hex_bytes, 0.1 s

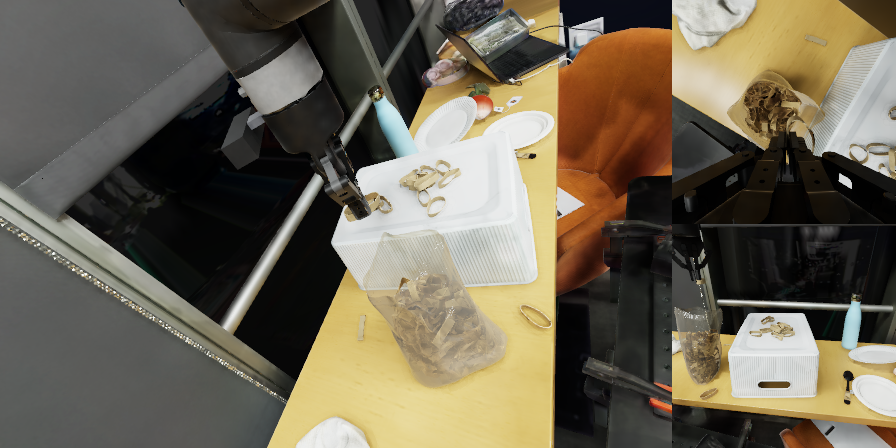R -95 233 335, -1 100 0, -12 0 99, 3. Camera 583, -31 57 76, 88 48 0

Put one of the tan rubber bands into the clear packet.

8147FB9D98077FE7E1FFF
